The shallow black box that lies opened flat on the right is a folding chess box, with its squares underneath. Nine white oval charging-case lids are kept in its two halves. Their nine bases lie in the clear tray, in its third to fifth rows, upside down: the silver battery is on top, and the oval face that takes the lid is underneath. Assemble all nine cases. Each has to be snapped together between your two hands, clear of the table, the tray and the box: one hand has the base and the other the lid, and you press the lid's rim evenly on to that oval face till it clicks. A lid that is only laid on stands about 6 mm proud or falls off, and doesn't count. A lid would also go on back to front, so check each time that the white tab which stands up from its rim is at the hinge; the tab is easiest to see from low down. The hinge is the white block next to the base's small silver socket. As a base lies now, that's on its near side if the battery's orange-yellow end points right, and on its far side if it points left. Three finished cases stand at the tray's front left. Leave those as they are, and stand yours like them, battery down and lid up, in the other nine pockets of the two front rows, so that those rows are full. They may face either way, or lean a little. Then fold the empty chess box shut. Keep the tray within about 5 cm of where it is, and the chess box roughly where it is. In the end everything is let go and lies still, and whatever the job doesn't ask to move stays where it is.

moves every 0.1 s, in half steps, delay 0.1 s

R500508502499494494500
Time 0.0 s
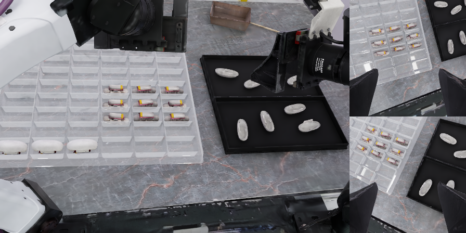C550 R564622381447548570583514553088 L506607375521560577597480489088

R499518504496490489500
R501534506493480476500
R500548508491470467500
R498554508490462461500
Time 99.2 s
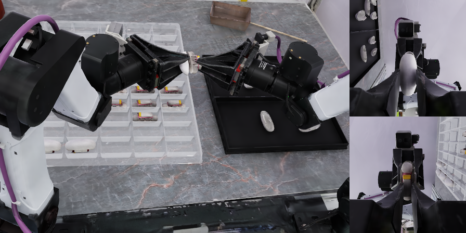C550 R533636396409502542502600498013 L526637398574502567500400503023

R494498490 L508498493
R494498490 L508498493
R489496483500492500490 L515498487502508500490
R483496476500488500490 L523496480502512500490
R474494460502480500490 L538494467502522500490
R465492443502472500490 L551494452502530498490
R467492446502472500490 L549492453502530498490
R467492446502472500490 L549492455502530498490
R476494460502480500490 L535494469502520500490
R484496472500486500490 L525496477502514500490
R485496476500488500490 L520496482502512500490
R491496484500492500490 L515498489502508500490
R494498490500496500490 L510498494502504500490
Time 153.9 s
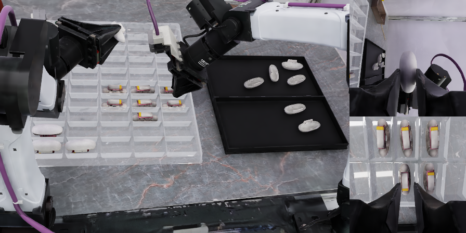C550 R525666401441581495487496599021 L489637413545502589499400503023

R500496502
R500496502
R500496502
R500496502
R500496502
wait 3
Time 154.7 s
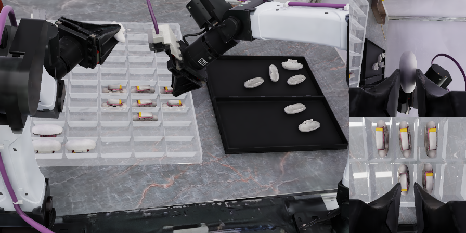C550 R524666402441581496487496599021 L489637413545502589499400503023

hold
R505516497499498496500
R505528495497494493500
R505528495497494493500
R505530495495496493500
R508524493495498495500
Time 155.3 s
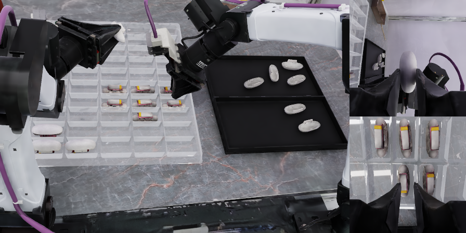C550 R525669402442582494485497599021 L489637413545502589499400503023

R506518493497498495500
R508518493497498495500
R508522493495498495500
R508526491495498495500
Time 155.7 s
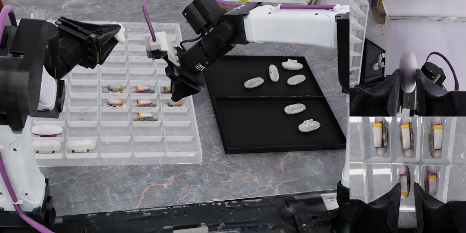C550 R525671401443582493485498599021 L489637413545502589499400503023

R508522493495498495500
R506520491495500495500
R508520491495500495500
R506520491495500495500
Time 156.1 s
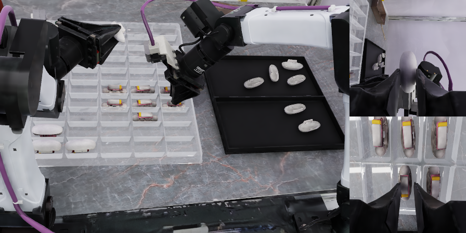C550 R525673401445583492484499599021 L489637413545502589499400503023

R508520491495500495500
R508520491495500495500
R508520491495500495500
R508520491495500495500
R508520491495500495500
R508518491495500495500
R508518491495500495500
R508518493495500495500
R505498495498500500500
R502478498503500503500
R500466500505500505500
R500454500507500508500
R500456500507500508500
R500456500507500508500
R500458500507500508500
R500458500507500508500
R500458500507500508500
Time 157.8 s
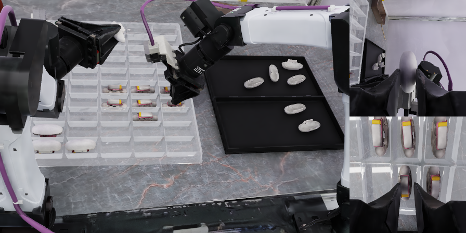C550 R525673401445583492484499599021 L489637413545502589499400503023

R500462498505500505500
R501476496
R503498495
R505512495
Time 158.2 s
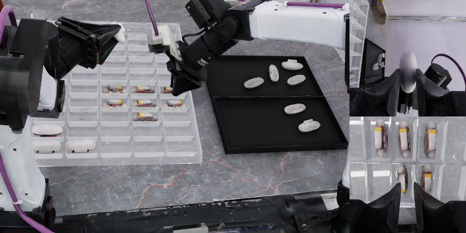C550 R524666402441581495484494599021 L489637413545502589499400503023

R505514495
R505514495
R503514497
R502512498
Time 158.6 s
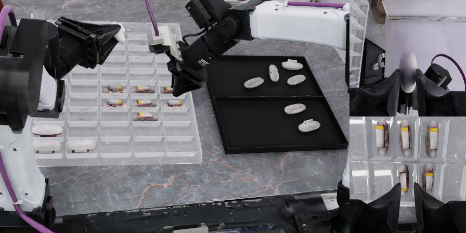C550 R525666402442581495484495599021 L489637413545502589499400503023

R502512498
R500512498
R500512498
R500510500
R500510500
R500506500
hold
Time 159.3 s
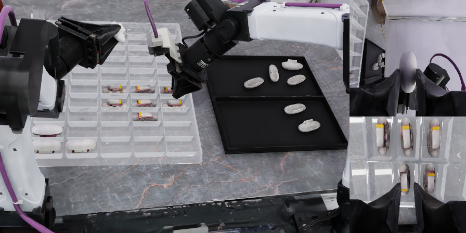C550 R525668401443582494484496599021 L489637413545502589499400503023

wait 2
R501506494496500499500
R504514489490502498500
R507520487491502496500
R507526487489502496500
R505524487491502496500
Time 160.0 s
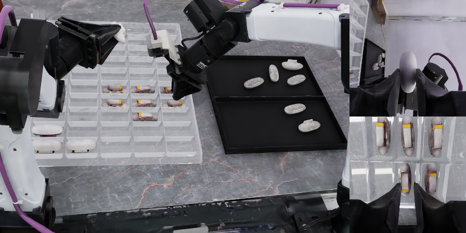C550 R525669401444582493484498599021 L489637413545502589499400503023

R504522489491502496500
R503522488491500496500
R504522489493500496500
R502516490492500498500
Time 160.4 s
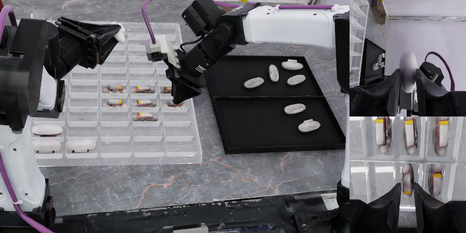C550 R526672400445583491485500599021 L489637413545502589499400503023

R502514490494500499500
R502516490492500498500
R502518490493500496500
R502516490492500498500
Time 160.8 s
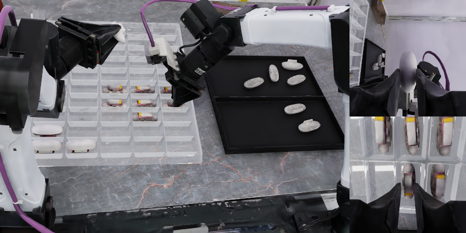C550 R526674400447584490485502599021 L489637413545502589499400503023

R502508492
R502504492
R500504492
R500504490
R500504490
R500504490
R500504492
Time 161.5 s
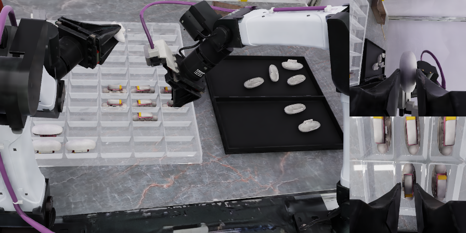C550 R526675400447584489485503599020 L489637413545502589499400503023

R502504492
R502504492
R502504492
R502504492
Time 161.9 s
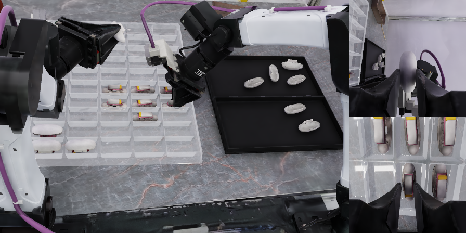C550 R526675400446584489485504599020 L489637413545502589499400503023

R501504494
R501502494
R501502494
R501504494
R501502494
R501502494
R501502494
R499502496
R499502496
R499502496500500500481
R499500496500500500481
R500500500502500498488
R500500500502500498489
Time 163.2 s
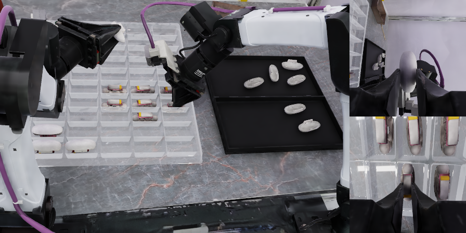C550 R526676399446584488485505599013 L489637413545502589499400503023

R500500498502500498489
R498490502
R497480505
R495462505
R494444507
R492422509
R491402512509498504490
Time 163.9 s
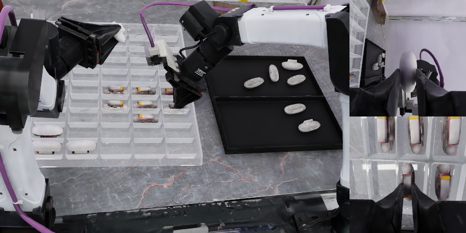C550 R527675398449584484486510599013 L489637413545502589499400503023

R486396517508504510490
R485396521505508515490
R485384523499518524490 L502500500
R483366529493526531490
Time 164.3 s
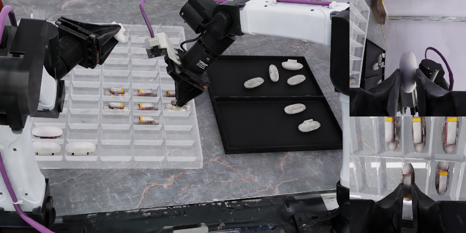C550 R528669395450584479488518598013 L489637413545502589499400503023

R486364536492534537490 L504500499
R491368543493538541490 L507500497
R493384540493540541490 L507500497500502500490
R495402534491538543490 L507500497
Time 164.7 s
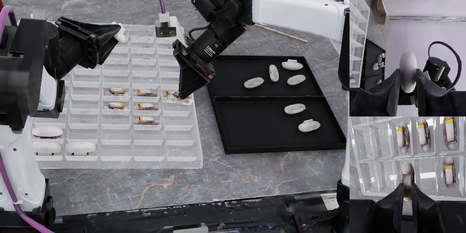C550 R528660394440576475502532595013 L489637413545502589499400503023

R495420532489538541490 L509498496
R494426538489538541490 L511498494500504500490
R493422541493540543490 L516498493
R493416543495540544490 L518498492
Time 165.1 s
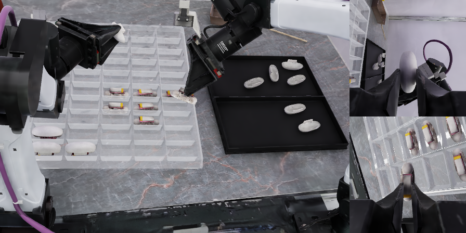C550 R530656393428565475516550585013 L489637413545502589499400503023

R493412543497540544490 L523498491500506500490
R490410547498540545490 L525496489500508500490
R492412547500540545490 L530494486502510500490
R494412548498540545490 L536492483502512500490
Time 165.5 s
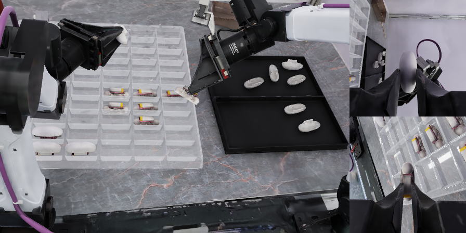C550 R532654392417552480525567570013 L491638413546503589499400503023

R494410548500542545490 L545492479502514500490
R495408550501542543490 L550490476502514500490
R497406551501544543490 L553488473502516500490
R499402553503544544490 L553486471502516500490
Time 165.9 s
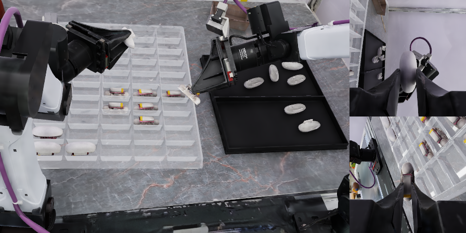C550 R533653392410542488529579553013 L495638411550503587500400504023

R501402551503546544490 L555486471502518500490
R503400552503546542490 L558488470502518500490
R503398552505548542490 L560490468502518500490
R505398554505550542490 L563492466502520500490
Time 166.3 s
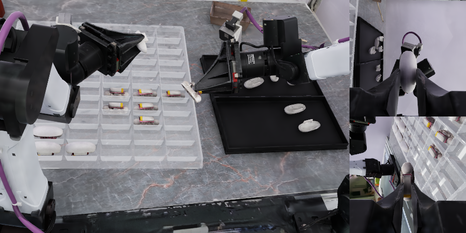C550 R535650391404530499528591530012 L503637408557502582500400503023

R509400555506554540490 L563490466502520500490
R512398558504556540490 L560488468502520500490
R514396558504558540490 L563488466502522500490
R516394559506556540490 L560486468502522500490
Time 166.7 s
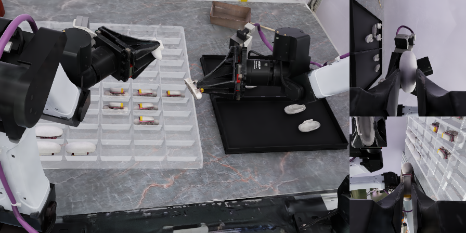C550 R535648391403523510524596512012 L511637404563502577500400503023

R512400556515548536490 L548484476502518500490
R511400552513548534490 L541484480502516500490
R510400547513550536490 L538482486504514501490
R504404538514546532490 L537478488506514499490
